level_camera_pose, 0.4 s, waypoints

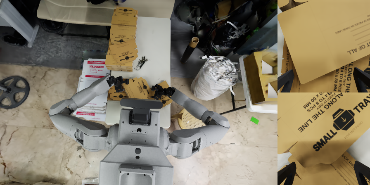R 146 1394 436, -66 73 20, 26 -3 97, 89. L -132 1358 489, 38 92 10, 8 8 -99, 90. Camera 1470, 1 95 30, 100 -1 0
R537848359434573520526497597089 L467839372538592510508508401090

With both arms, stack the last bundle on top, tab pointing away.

R535852358434572519526498597081 L467841373538592511509508401084
